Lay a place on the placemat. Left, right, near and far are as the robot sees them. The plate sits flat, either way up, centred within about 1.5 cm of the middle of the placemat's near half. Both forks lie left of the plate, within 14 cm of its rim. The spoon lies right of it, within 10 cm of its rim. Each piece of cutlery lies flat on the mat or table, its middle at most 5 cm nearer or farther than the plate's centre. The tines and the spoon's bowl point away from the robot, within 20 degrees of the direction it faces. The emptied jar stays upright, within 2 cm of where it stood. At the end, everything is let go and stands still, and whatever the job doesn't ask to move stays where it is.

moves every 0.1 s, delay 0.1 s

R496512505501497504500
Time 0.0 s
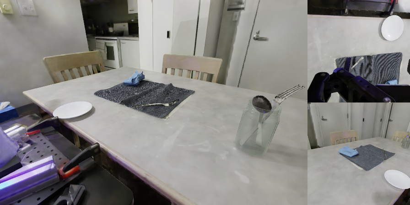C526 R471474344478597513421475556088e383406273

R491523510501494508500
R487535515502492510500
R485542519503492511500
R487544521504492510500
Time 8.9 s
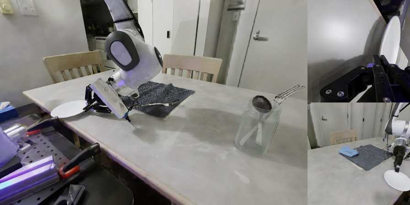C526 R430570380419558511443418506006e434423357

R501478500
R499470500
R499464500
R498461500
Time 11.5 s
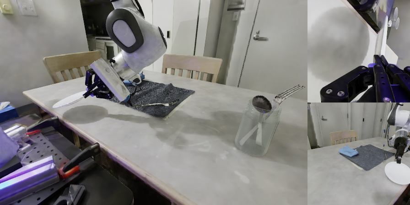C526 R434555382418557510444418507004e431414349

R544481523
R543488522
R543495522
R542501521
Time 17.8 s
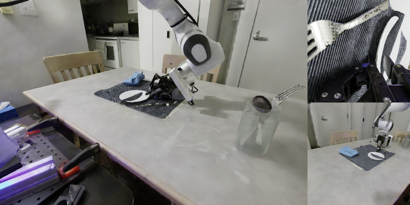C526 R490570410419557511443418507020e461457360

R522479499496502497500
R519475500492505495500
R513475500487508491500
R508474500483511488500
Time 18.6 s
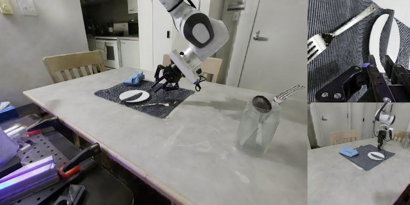C526 R497561408429570509436431533020e454446360

R501480487483519484508
R501480486484520484508
R502482485486520484509
R502484484486520484500
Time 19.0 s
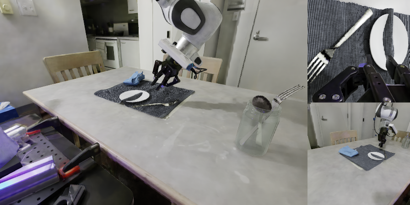C526 R498556404444582507435451558029e444434361

R502488483487521484506
R502490483488521484500
R502494484489522484506
R503497485490522483500
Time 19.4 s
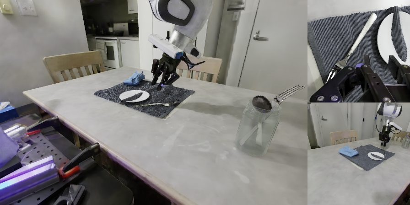C526 R499555399456590505441467574036e436426360

R503500487491523483500
R504502489491523483500
R504504492492523483500
R505505494494523483500
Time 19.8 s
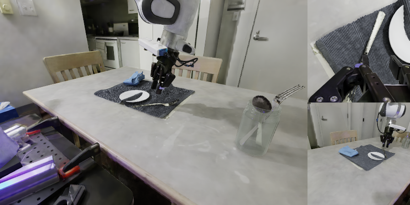C526 R499558393472596503455484588039e429421359

R505501498496516487500
R505500501498516488500
R507499504499516489500
R509499505500516489500
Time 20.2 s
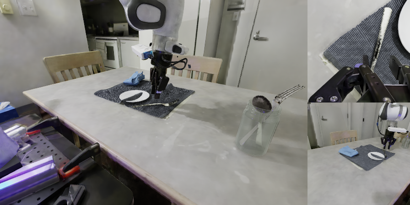C526 R498561390484599500469495595039e423420360

R508500507500515489500
R507501508501514490500
R508502509501514490500
R508501510501512491500
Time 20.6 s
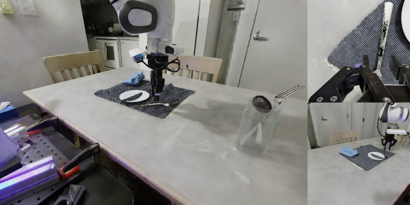C526 R498563389493600499482500598039e420419361

R510499509501509493500
R511498510502506495500
R512497510502504496500
R512496509502503496500
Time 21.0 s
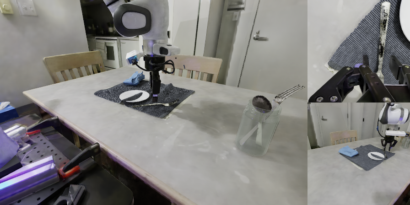C526 R497564389498600499489501599039e418419361

R512496510502502497500
R511496510502502497500
R509497510501502498500
R508498509
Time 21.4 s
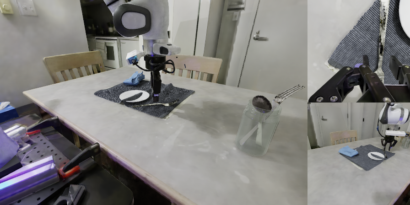C526 R499564389499600500490500600039e418419361

R506499507
R504501504
R502502501
hold
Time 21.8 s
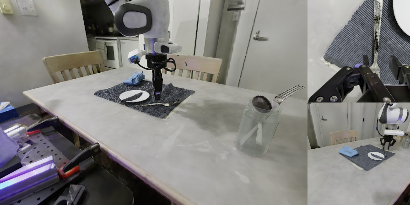C526 R501563392501600501491499600039e418420362

hold
R498499499
R498499500
R498498500
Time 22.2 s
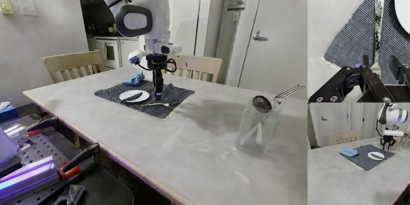C526 R501564391501600500491500600039e418421363

R498498500
R498499500
R498499500
R498499500
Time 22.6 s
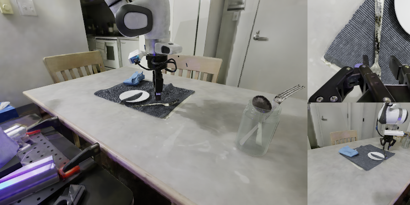C526 R501564391500600500492500600039e418421363

R498509501
R498519502501499500500
R498526502
R501531500
R506525499
R509517499500498497500
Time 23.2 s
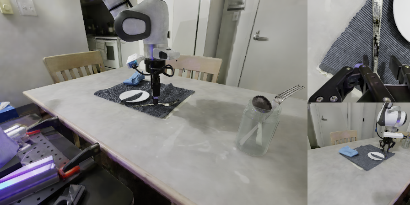C526 R498568392498600501493499600039e419423364

R509510500501498497500
R508506501501498498500
R507505501501498498500
R506505501501498498500
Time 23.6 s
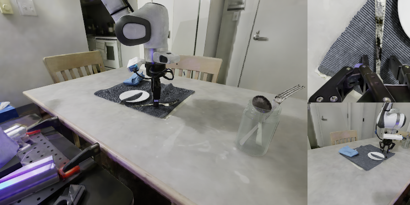C526 R499571392499600500493500600039e420425366

R505505500501498498462
R503504499500499499462
R502502499500499499465
R501500500500499500474
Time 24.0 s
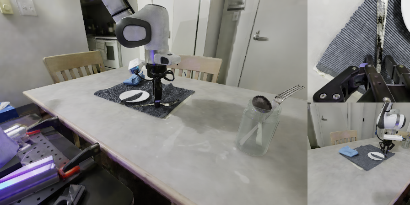C526 R500572392500600501491499600021e421425366

R500500501500500500484
R499499501500500500493
R499499500500500500493
R499499500500500500493
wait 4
R499491500
R499483500
R499469500
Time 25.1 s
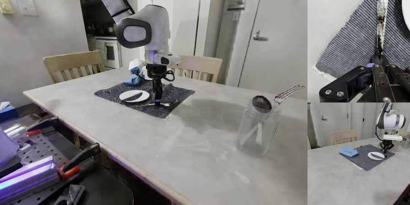C526 R501572392501600501491499600007e421425366

R498456499
R494461498
R489472496500502503493
R486485493499502503493
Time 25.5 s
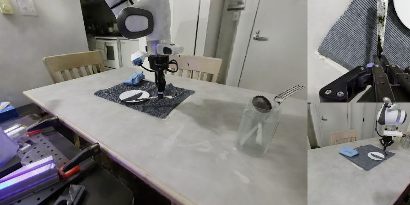C526 R504563394504600502489498599007e419422364

R487493490498502503493
R488496490498501503493
R489496491498501503493
R491495494
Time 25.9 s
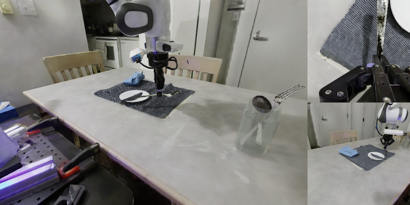C526 R502562393502600502490498599007e418420362

R494495497
R497496499
R499498500
hold
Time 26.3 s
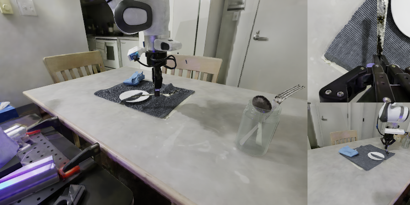C526 R500561392500600501491499600007e418418360

hold
R502502500
R502502500
R502502500
R502502500
R502502500
R502502500
R502502500
R491487507499493499493
R479472515499487499493
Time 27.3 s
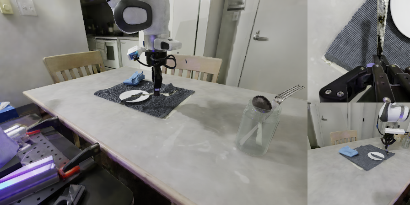C526 R500560392500600501490499600007e417417359

R468465522500484500493
R459462527502484501493
R456466524503485502493
R455472521502486502493
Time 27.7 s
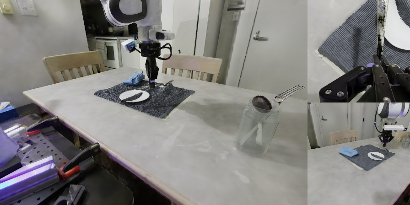C526 R494553398502600499475502597007e412414356

R455478520502486502493
R455482520502486502493
R455488522501486502493
R454492523501486501493
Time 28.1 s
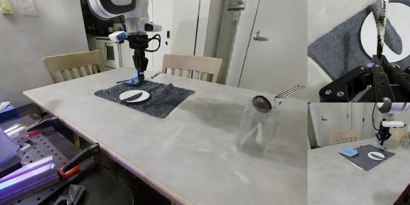C526 R482547406502600500460501592007e408409350

R456495523501486501493
R456502524501486501493
R457508524502486501493
R460512524502485501493
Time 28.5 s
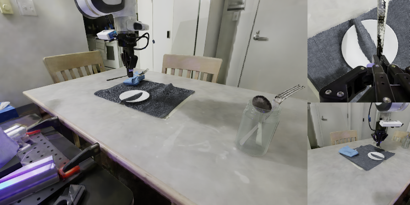C526 R468547414500600499446501584007e405408348

R464518523502484500493
R468525523502483499493
R472530522502484499493
R478536520502485499493
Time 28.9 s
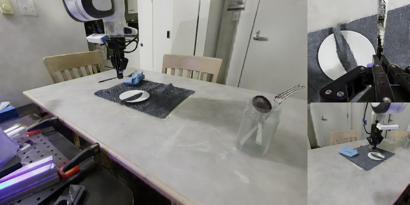C526 R457551419499600499435500576007e403409350

R484538518502486499493
R490536517502487499493
R494532517502489499493
R498523515502492500493
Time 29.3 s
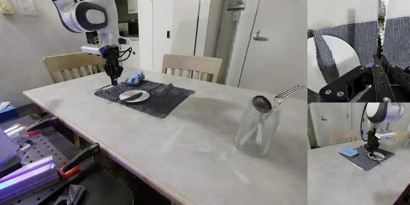C526 R450561422500600499425501567007e401413356

R501519514502495500493
R502516512502496500493
R503515512503497500493
R502515511503498500493
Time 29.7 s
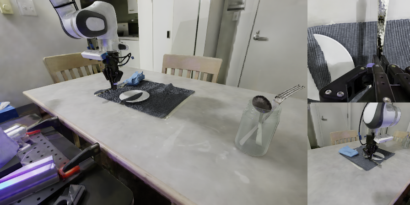C526 R449566423500600498422501563007e401416360

R502515510503498500493
R502515510503498500493
R502515510503498500493
R502513510
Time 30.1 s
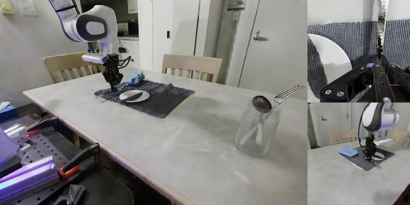C526 R448569424500600499421500562007e401418362

R503510509
R503507509
R503505509
R503504508
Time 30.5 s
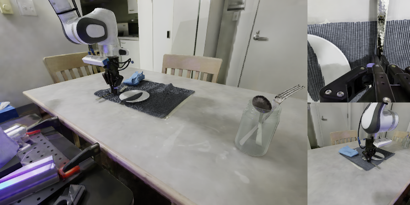C526 R448571424500600499421501561007e402420364

R503504508
R503504506
R502503504
R501502503
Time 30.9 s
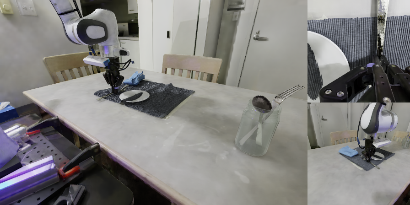C526 R449571426499600501421499561007e402420364

hold
hold
hold
hold
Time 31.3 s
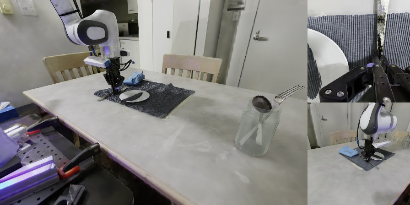C526 R449572427500600501420499561007e402421365

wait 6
R500499499499500500517
R500499499499500500517
R500499499499500500516
R500499499499500500507
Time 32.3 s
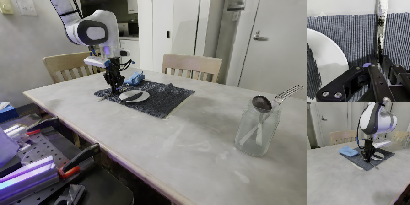C526 R449572427500600501420499561021e402421365

hold
hold
hold
hold
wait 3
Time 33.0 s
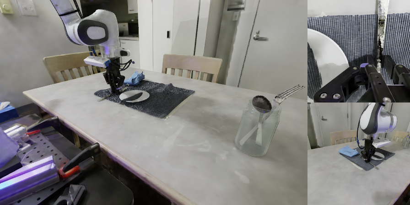C526 R449572426500600501420499560024e402421365

R499490499
R499480500
R510469490501504498500
R520461480501507498500
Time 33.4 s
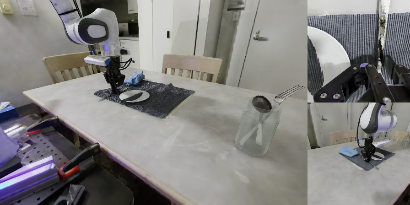C526 R450570427501600500420501560024e402420364

R527463470501509497500
R529468463501509498500
R527473461501509498500
R516482469501507499500
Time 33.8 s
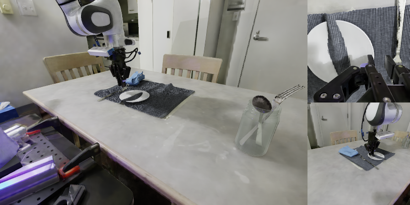C526 R461560421506600499425505566024e402415358

R515484471502507499500
R516484471502507498500
R522483469502508497500
R517485475503507497500
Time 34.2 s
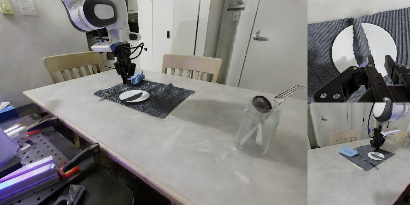C526 R470555411508600498431507572024e404410352

R519485475504507497500
R521485475504507497500
R525484472504508496500
R519487478504506497500
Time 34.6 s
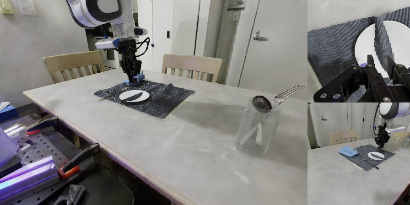C526 R477551404511599497436509577024e406408349

R519486478504506497506
R521486477505507496506
R525485474505508496500
R518489480505506497500
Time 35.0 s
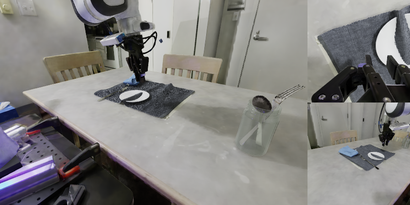C526 R485547396515599497442511581030e408406345

R519489479505506497500
R521488479505506496500
R526487476505507496500
R519490482505505497500
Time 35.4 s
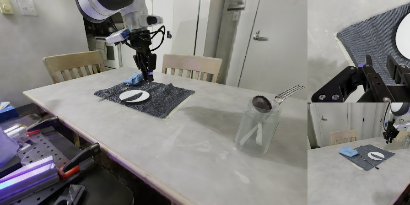C526 R494543389518598496449513585030e410404341

R520490482506506497506
R523489481506506496506
R528488477506507495500
R521490483505505496500
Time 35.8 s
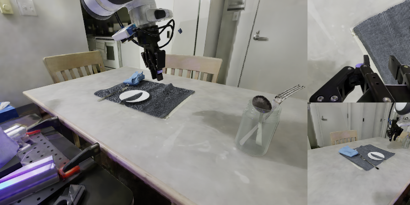C526 R502540381522598496455513589036e411403338

R521491483506505496500
R523490482506506496500
R528489478506507495500
R523492483505505496500
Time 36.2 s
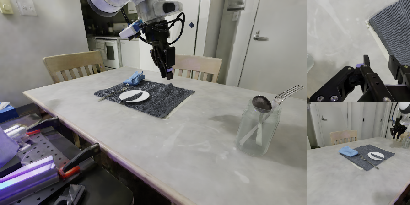C526 R510537374525597497462513592036e413403336

R526491482505505496507
R529490481506506496507
R535487477506507495505
R530488483505505496500
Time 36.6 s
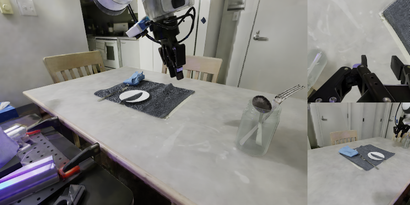C526 R517535366528596496470512594044e415402334

R532488484505504495500
R533487484506504495500
R538487481506505494500
R531489485505503495500
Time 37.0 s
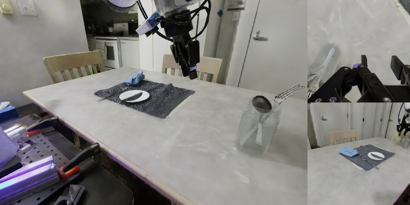C526 R526532358531595496477511597044e418402333

R532489484505504495500
R534489483505504495500
R539488480505505494500
R533490483504503495500
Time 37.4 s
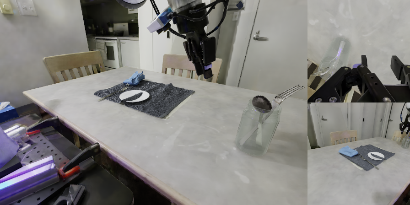C526 R534529352534594497484508598044e421403332

R535491481503504494500
R537492480503504494500
R542492477503505493500
R535494481502504494500
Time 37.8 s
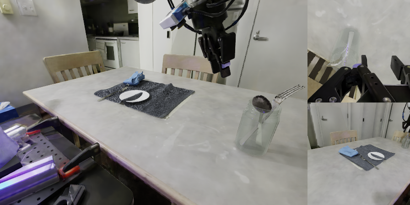C526 R543526345537593499491505599044e425404331

R537495479502504494500
R538495479502505494500
R541496478503505493500
R537497480502504494500
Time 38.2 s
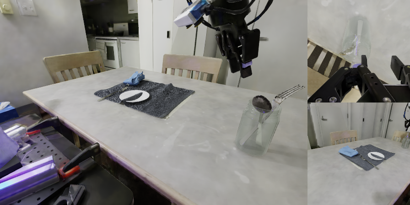C526 R552524338540592499498502600044e429405331

R533501483501503494500
R529503487501503495500
R527505490501502495500
R524505492501502495500
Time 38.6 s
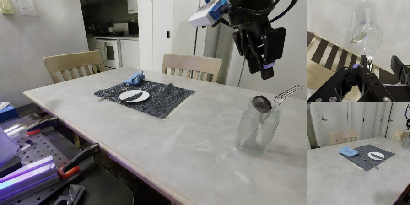C526 R559523332543590499503500600044e434407332

R522505492500501496500
R519504493500501496500
R518504494500500496500
R517504495500500496500
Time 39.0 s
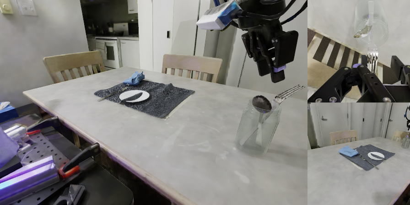C526 R563524330544590499505499600044e437409333

R516504494500500496500
R515503495500500496500
R512503496500500496500
R510503498500499497500
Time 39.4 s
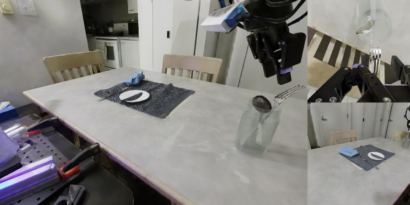C526 R566525329545589498507498600044e439410333

R508502499500499497500
R508502499500499497500
R507502499
R506502498
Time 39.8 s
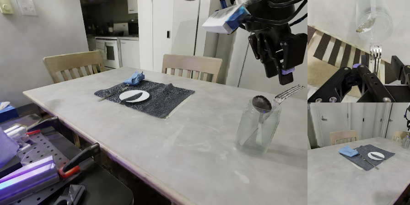C526 R567525329546589499507498600044e439410333

R504502498
R503501499
hold
hold
